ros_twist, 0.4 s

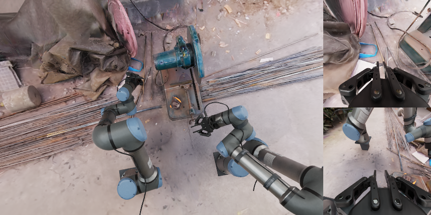R 262 -119 322, -12 70 -70, 98 17 0, 29. L 716 182 118, 57 -30 -76, -46 -89 0, 14. Camera 252 84 1467, 15 -3 -99, -18 -98 0

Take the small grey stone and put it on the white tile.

right_twist: {linear: {x: 0.000, y: 0.000, z: 0.000}, angular: {x: 0.00, y: 0.00, z: 0.00}}
right_gripper: {position: 0.029}
left_twist: {linear: {x: 0.038, y: 0.095, z: -0.091}, angular: {x: 0.01, y: 0.00, z: 0.21}}
left_gripper: {position: 0.000}
